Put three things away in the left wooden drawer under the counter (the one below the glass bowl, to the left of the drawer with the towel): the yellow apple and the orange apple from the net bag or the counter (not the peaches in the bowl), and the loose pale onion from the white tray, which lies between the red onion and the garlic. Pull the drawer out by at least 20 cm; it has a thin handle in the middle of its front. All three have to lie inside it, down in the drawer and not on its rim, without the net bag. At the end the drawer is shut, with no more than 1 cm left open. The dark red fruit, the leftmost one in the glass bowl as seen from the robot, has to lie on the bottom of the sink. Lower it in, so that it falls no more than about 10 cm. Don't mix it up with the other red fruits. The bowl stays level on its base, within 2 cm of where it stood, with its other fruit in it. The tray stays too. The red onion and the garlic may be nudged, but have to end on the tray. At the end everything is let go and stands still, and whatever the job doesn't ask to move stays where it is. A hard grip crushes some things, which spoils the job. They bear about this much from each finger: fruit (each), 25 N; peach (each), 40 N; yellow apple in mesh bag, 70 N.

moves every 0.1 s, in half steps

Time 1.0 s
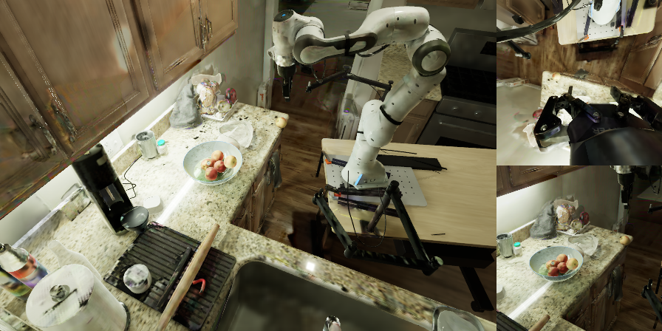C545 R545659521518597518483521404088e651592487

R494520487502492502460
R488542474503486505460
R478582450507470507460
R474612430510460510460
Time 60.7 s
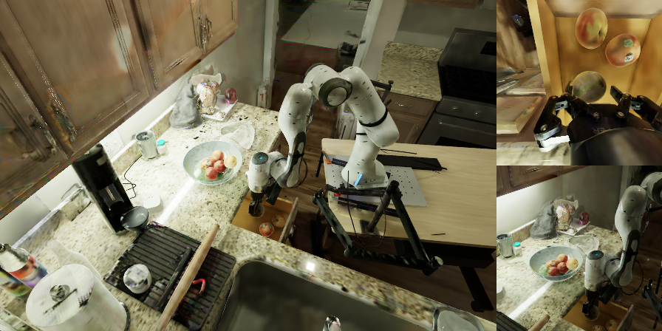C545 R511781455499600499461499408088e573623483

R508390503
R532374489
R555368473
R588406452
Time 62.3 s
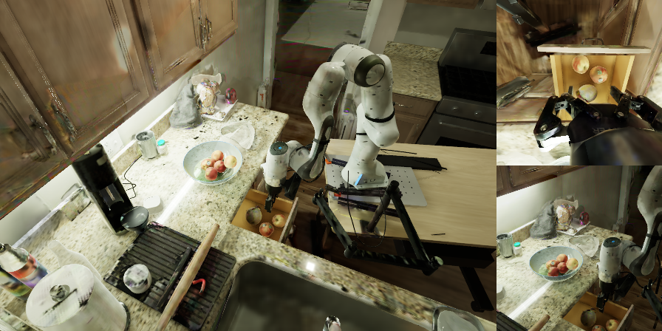C545 R529757443500600500461500408088e593604481

R498508498
R498508500
R498506500
R498504500
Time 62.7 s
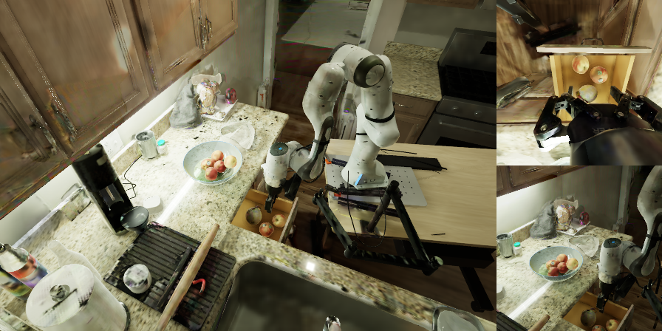C545 R529758443500600500461500408088e593604481

R496502499
R496500497
R496500497
R496500499
R496500499
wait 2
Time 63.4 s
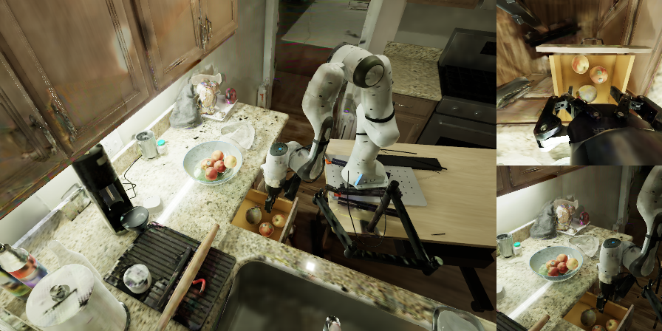C545 R528758443500600500461500408088e592605481

hold
hold
hold
R524502492502498500460
R546504484502498500460
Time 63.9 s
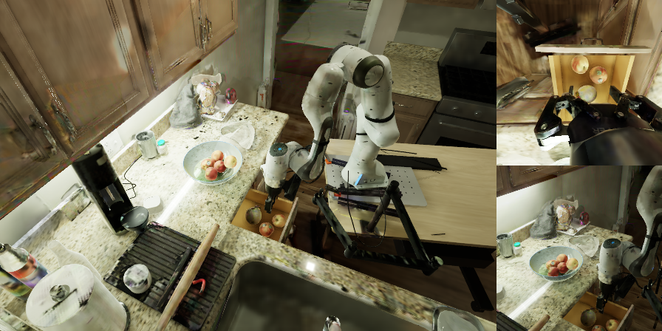C545 R529759442500600500461500408080e592605480

R591510469502498500460
R627512461502500500460
R658514457502500502460
R674510455502500502460
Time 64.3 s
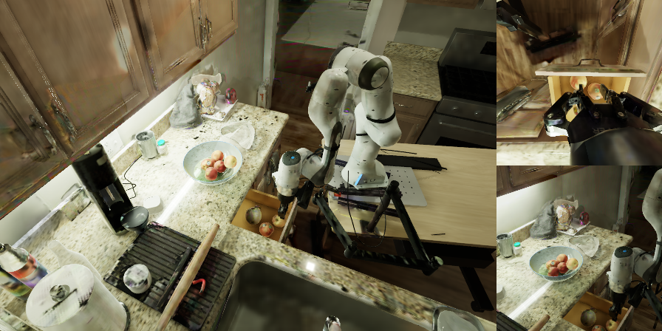C545 R545763434502600499462500408041e594605475

R659534463501502504460
R638558467501502504464
R587592481501502504474
R547622486500502502483
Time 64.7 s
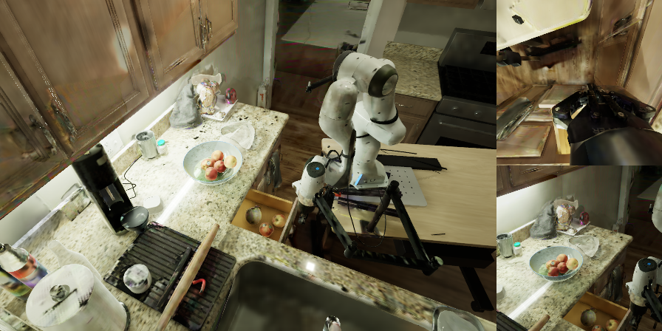C545 R564771428500600500462500407003e595607465

R509634495500502500493
R482638499
R456602509
R439564514
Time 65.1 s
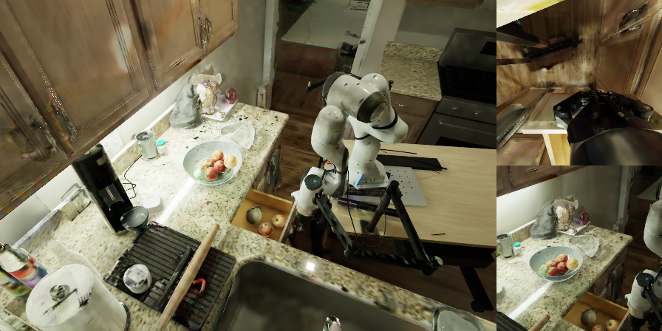C545 R563788429500600501461501408000e587620453

R423530525507500497500
R413508533513498494500
R401498544524498490500
R383494551530498489500
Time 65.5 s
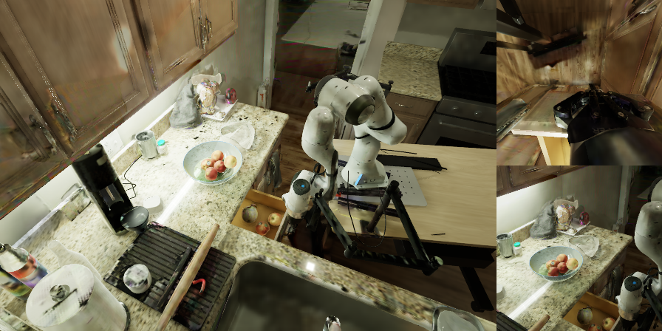C545 R553791433504600509461509408000e581624456

R377494556532498491500
R377496554532500493500
R382500550531502499500
R386502547528502505500
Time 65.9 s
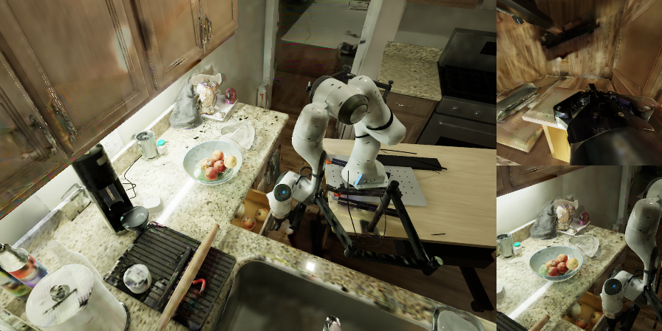C545 R537790441506597524461525411000e578626459

R390506546526500513500
R390508546525498521500
R388508545525498529500
R388508547526500535500
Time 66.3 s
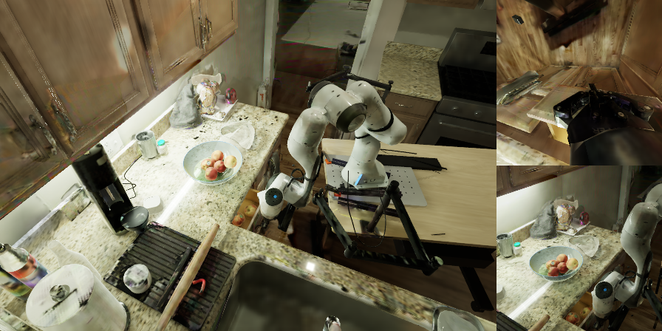C545 R523791447498594535458531415000e577631454

R390506546524500535500
R391506544520500534500
R402506540516500527500
R408506537511500520500
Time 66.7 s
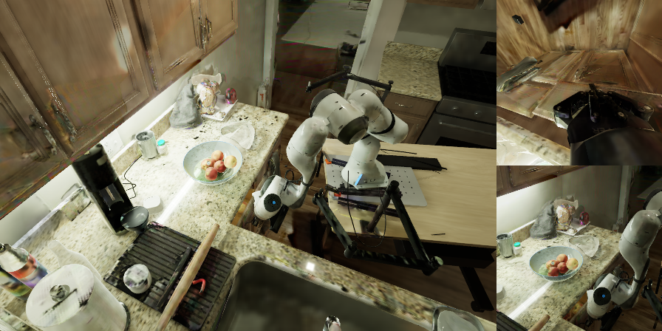C545 R510792452486589544453533418000e578636448

R420504531506498513500
R428502528503498509500
R437502525501498506500
R441500524
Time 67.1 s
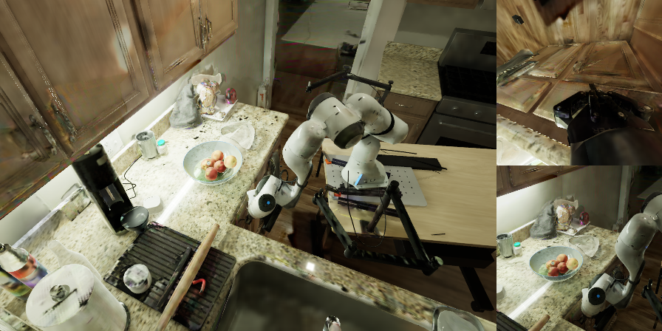C545 R502792455482587545451532419000e576639447

R454500518
R467500515
R478500510
R484500507
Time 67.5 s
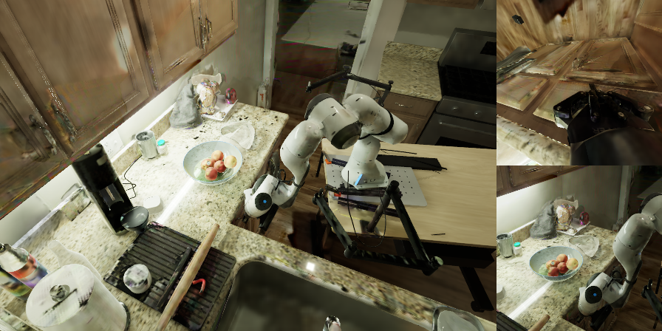C545 R499792457482587545450532419000e575641448

R487500506
R489498506
R489498506
R489498504
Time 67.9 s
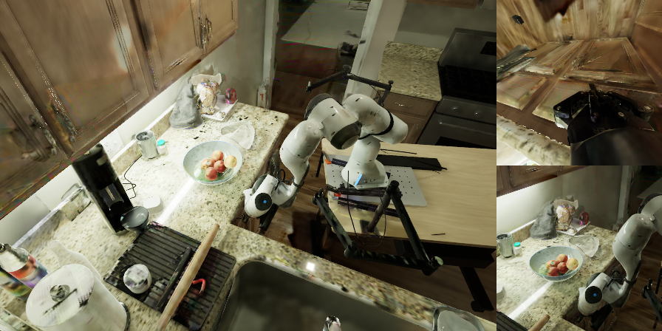C545 R498792457481587545452532418000e574641448

R491498505
R491498505
R491498503
R491496503
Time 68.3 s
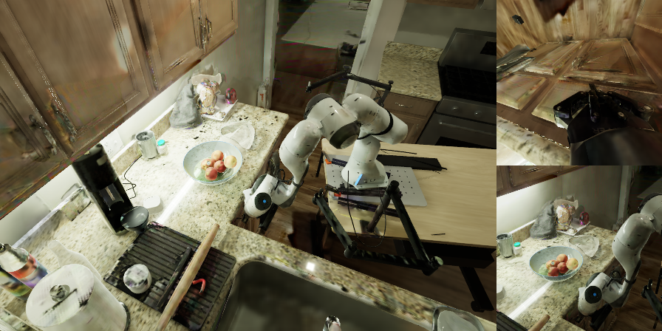C545 R498793457482587545452532418000e574641449

R491496503
R493496503
R493496503
R493496503
R493496503
R493496503
R511486494500500502540
R531478483500502502540
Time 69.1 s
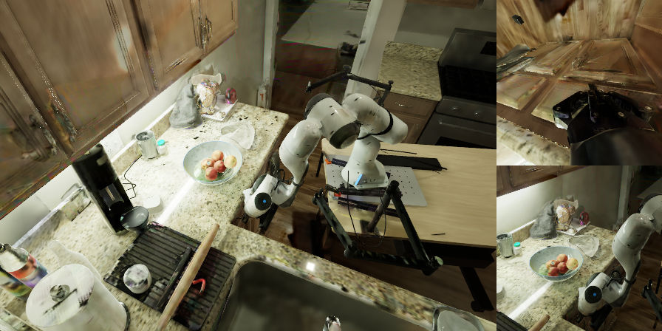C545 R498793457481587545453532418008e574640449

R543448461481510507540
R553418440463520512540
R558388425445528515540
R562370424434536515540
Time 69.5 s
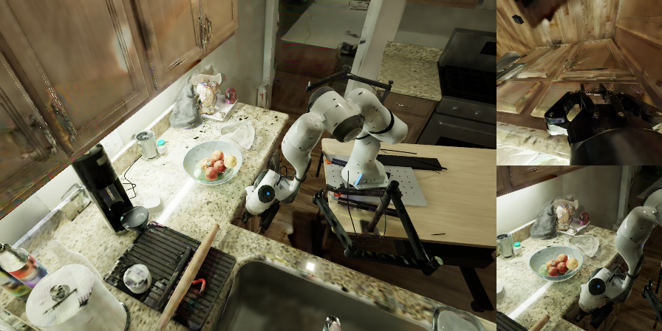C545 R498785449477592531447514417044e576633453

R561358429427540514540
R566358434425542511533
R561352454424544507524
R553350473429544502514
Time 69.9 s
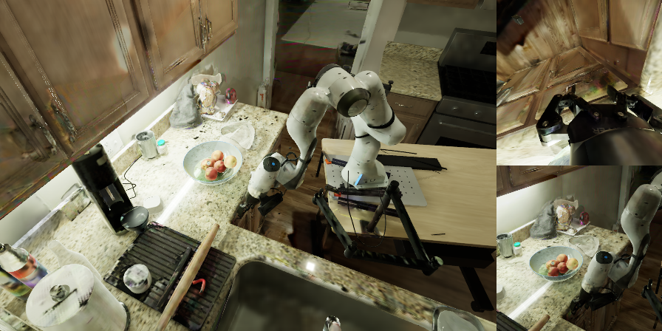C545 R497765439471596500433479429079e581618467

R551384489447534499505
R535396518462526495500
R537428523475518492500
R527428529477518490500
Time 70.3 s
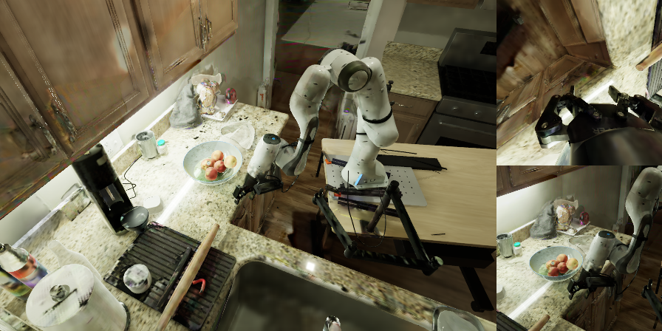C545 R494748442468593483425464445081e585610485

R530442528484514489500
R518428546482516485500
R529450531489512484500
R516432547485516483500
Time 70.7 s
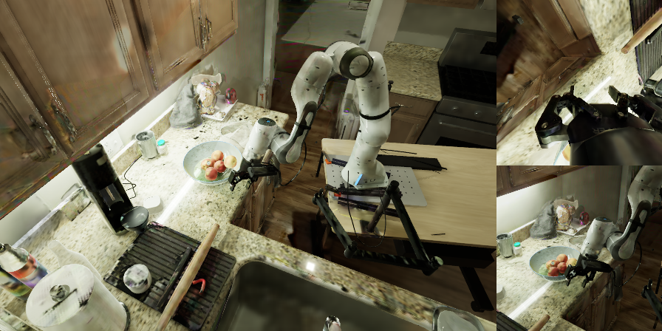C545 R489737451468592477420461454081e590606498

R498420560483520481500
R479404573481524478500
R457408584488532474500
R443418583493538470500
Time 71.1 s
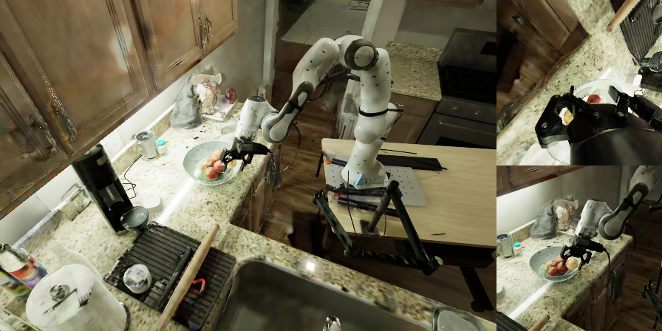C545 R480722468470592475413463468081e596603505

R424446572502548466500
R409468565509556461500
R404498550517558460500
R401526533521556461500
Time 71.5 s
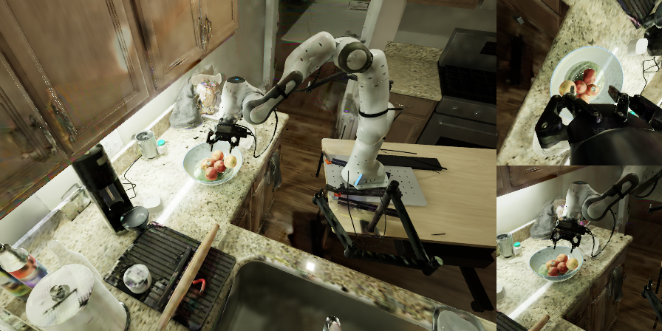C545 R466712485479597489403477490081e591607505

R419544510516546466500
R436552495513538472500
R461548477505524481500
R484538467502514486500
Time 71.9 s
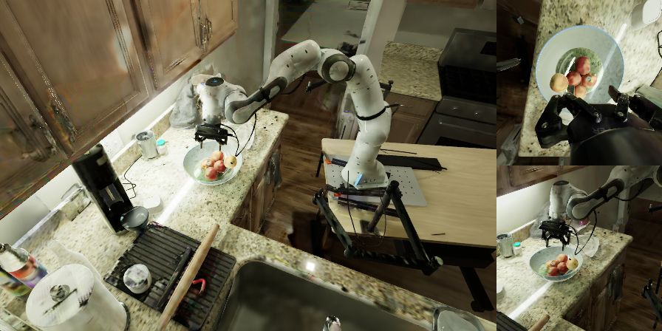C545 R455715491487599499401487505081e579616504

R501528460500508490500
R512522455500506490500
R518518454500504490500
R520520453500504490500
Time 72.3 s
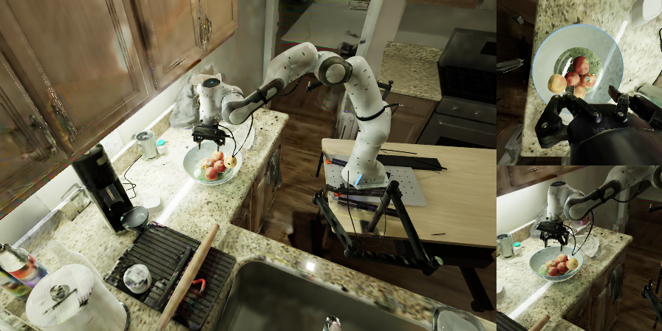C545 R454716491489599500401489507081e577618504

R518518456499502492500
R511514470
R506508487
R502502500
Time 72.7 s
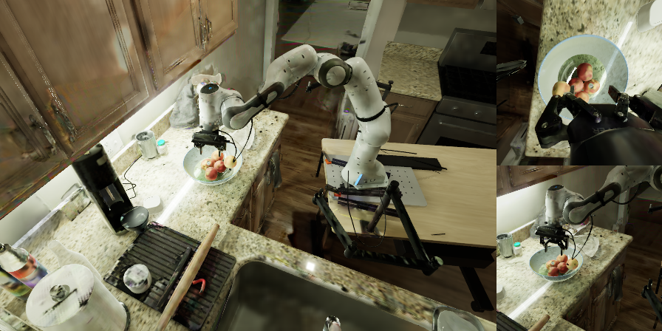C545 R456718485492600501401492507081e576619501

R501500506
R501498504
hold
hold
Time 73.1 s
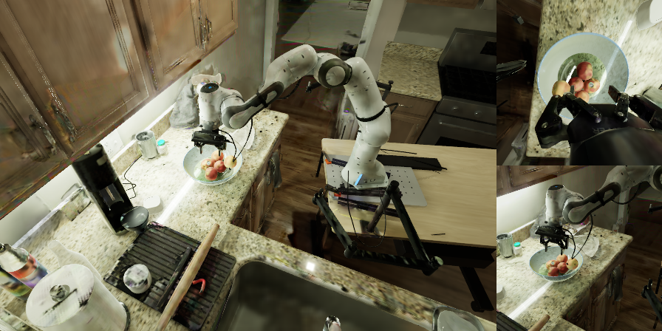C545 R456718486492600500401492509081e576619501

hold
hold
Re501506531
Re500516559
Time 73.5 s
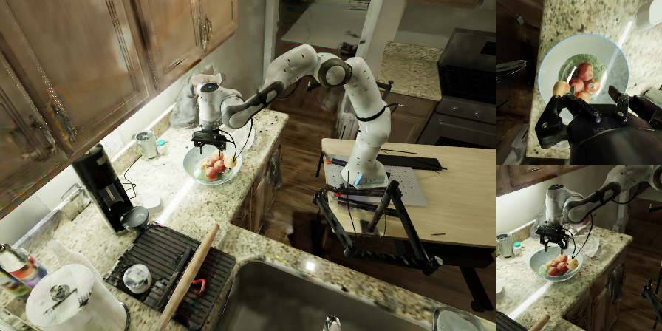C545 R456718486492600499401492508081e576620503

Re498530583
R497504506e494542592
R493506503e490552592
R490506496e487562587
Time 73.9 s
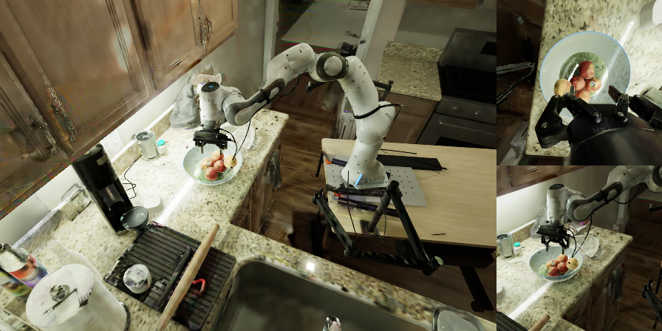C545 R457718487493600500400493507081e576624515

R489502492e485570583
R489498492e487574577
R492494497e489578573
R494492499e490580567
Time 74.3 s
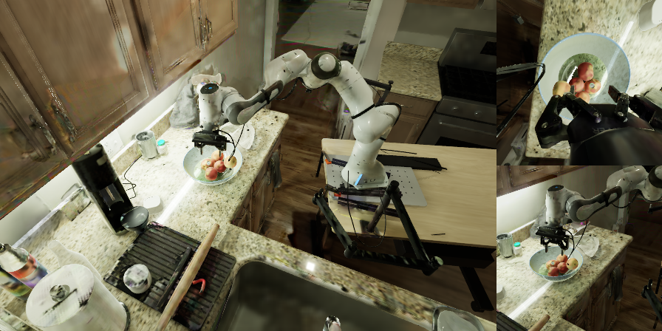C545 R456719486492600500401493508081e574635526

R498494502e491584561
R500494500
R500496498
R502496500
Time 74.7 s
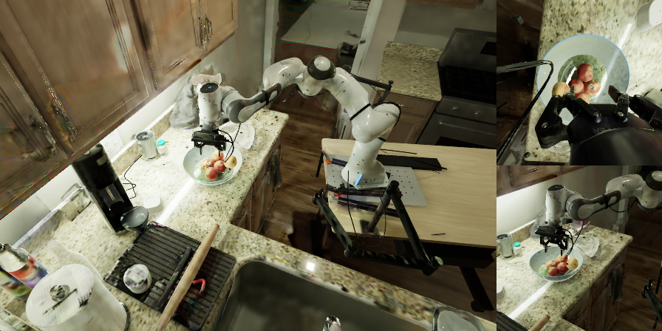C545 R456720486492600497401493508081e572644532

R504492503506498501500
R503488505506498501500
R503490505506500501500
R503494505
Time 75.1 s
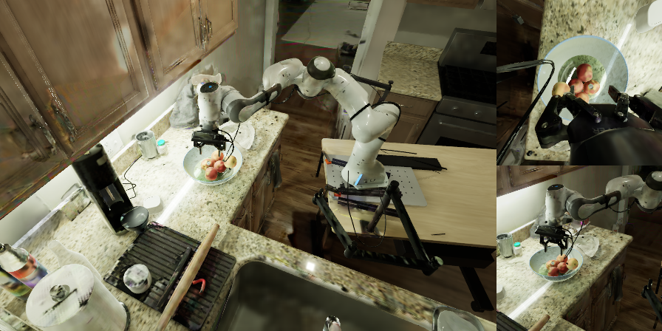C545 R455718485492600498401492508081e572645532

R503498507
R503500505
R503500505
R503500505
R503500505
R503500505
R503502505
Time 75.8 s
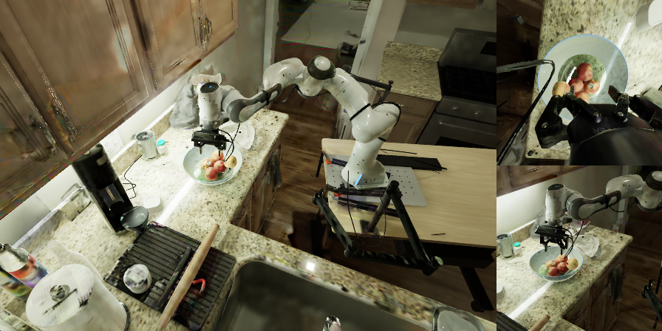C545 R456718486492600499401492508081e572644532

R503502505
R502502502
hold
hold
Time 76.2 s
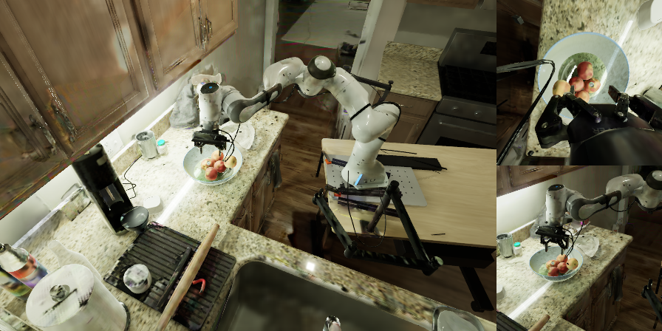C545 R456718487492600500401492508081e573644533

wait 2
R499500496
R499498496
R502520490496494510500
R506542487497490518500
R511576482497486530500
R518602481496484536500
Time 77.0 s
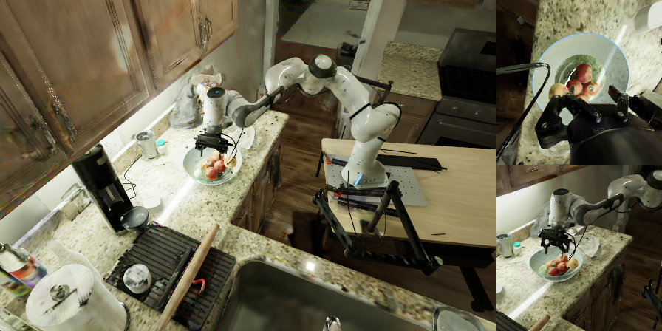C545 R456724485483598499402483504081e575644536

R514612478494484532500
R507610473494486525500
R491594472493492517500
R477578472494494511500
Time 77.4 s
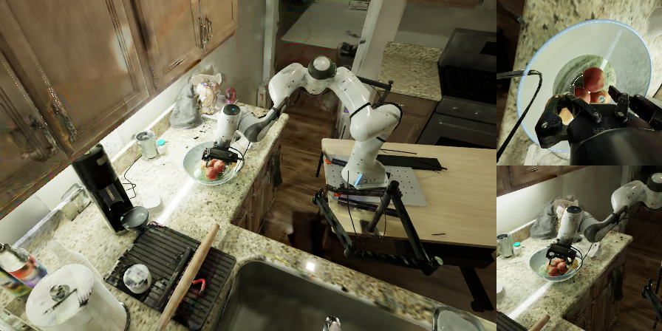C545 R459741484472596497404472498081e578649542

R468562474495498507500
R463558481
R462540485
R466526486
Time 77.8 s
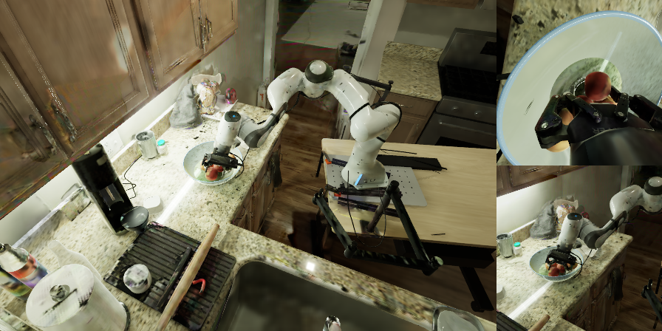C545 R457748483471596496404471498082e576653542

R472516485
R474508485
R478506486
R484502489
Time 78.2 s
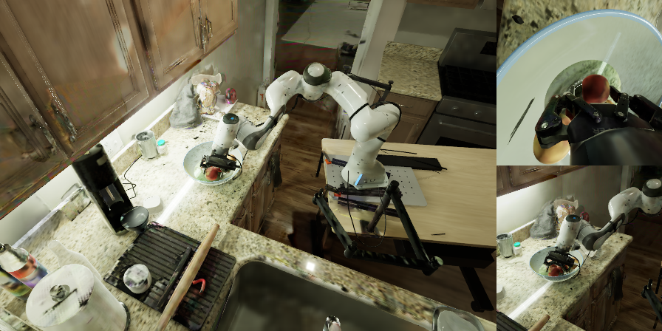C545 R455750482470595495405470498082e575655541

R491500494
R496498499
R502496502
R504494503
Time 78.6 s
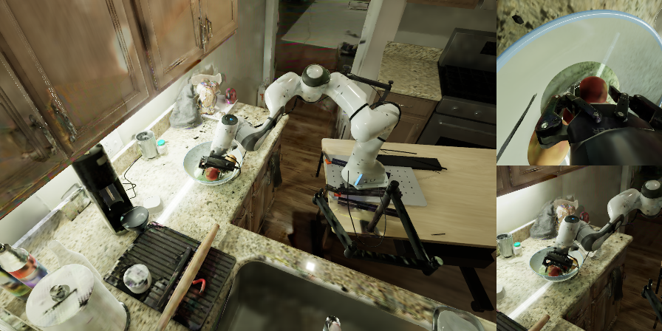C545 R453750481469595495405469498082e574657540

R504494501
R506496501
R506498503
R508500503
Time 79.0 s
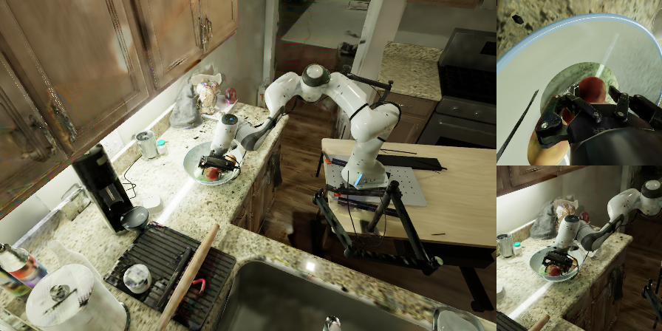C545 R453750481469595495405469498082e574657540

R508500503
R508500501
R508500499
R506500499
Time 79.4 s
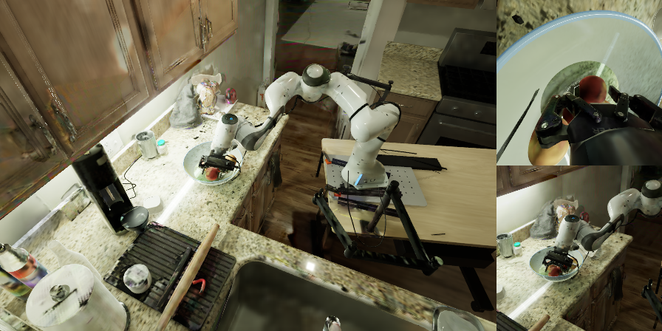C545 R454750482469595495405469498082e574657541

R504500499
hold
hold
hold
hold
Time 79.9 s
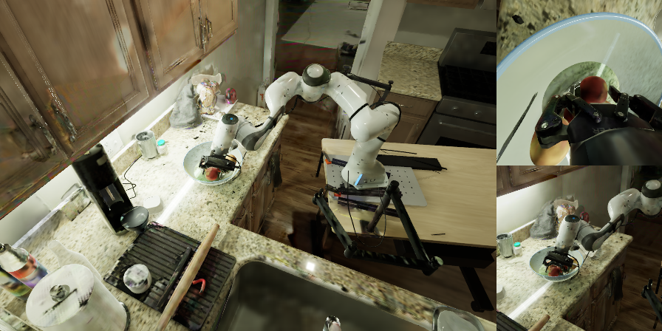C545 R454750481470595495405469498082e574657541

R500500502500500500472
R500498502500500500472
R500498500500500500476
R500498500500500500486
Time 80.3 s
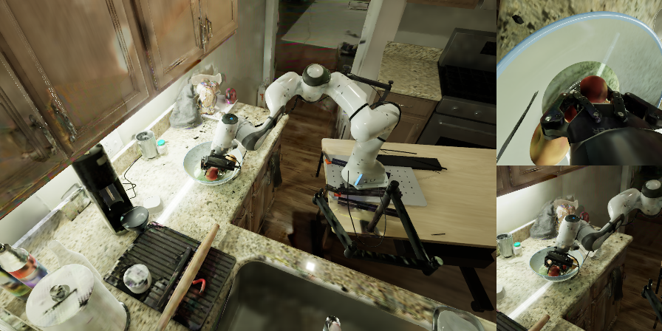C545 R454749482469595495405469498057e574657541

R500498500500498500495
hold
R502476500
R502452500
R502402500
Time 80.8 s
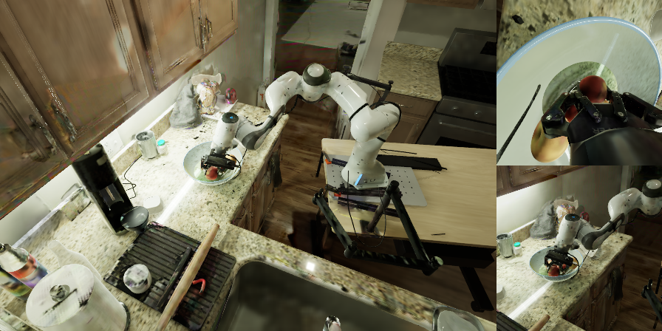C545 R454747481469595495405469499055e575656541

R502360502
R508326491
R516310480502494498500
R537352429498484498500
